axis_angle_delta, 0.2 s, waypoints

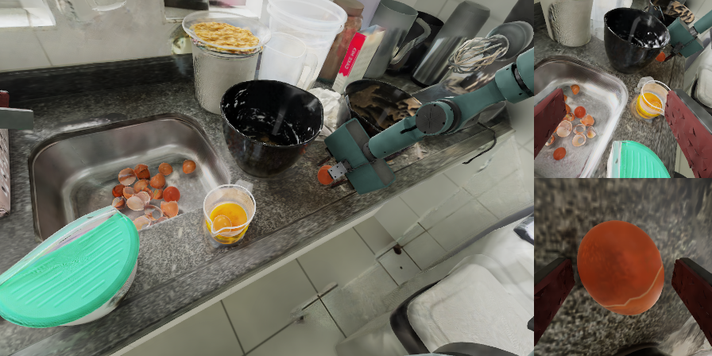R 575 -413 31, 38 7 -92, 88 27 38, 57. L 584 99 299, 31 -82 -48, -86 -46 22, 56. Base. Head -26 55. Camera 301 -23 493, 51 -38 -77, -41 -90 18

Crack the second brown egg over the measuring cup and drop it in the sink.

right position: 0.3 -0.2 -0.1; rotation: -0.15 0.22 0.96 8.4; gripper: 5.7
left position: 0.0 0.0 0.0; rotation: 0.71 0.56 0.43 0.1; gripper: 5.6
base: 0.0 0.0 0.0
head: -0.1 0.0
